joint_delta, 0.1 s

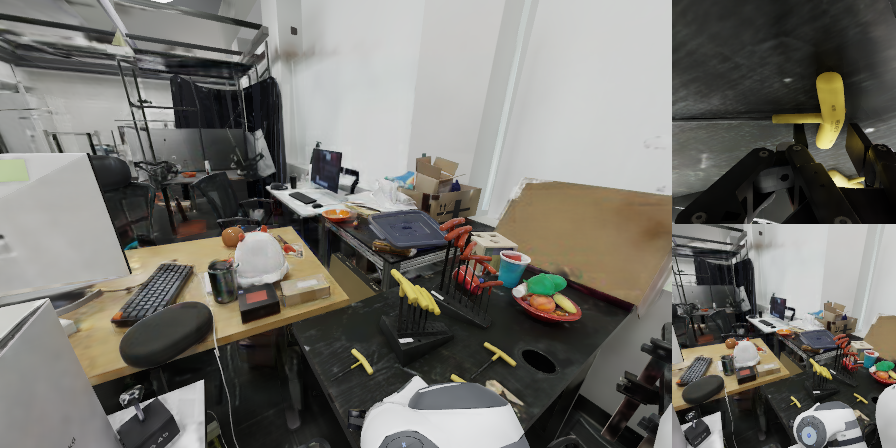R joints 78 82 -38 -103 8 164 106, 513 242 17, 41 -47 -79, 76 65 1, 35. Camera 329 530 569, 71 -61 -36, -65 -76 1

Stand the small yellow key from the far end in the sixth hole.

R504500497499502499504501
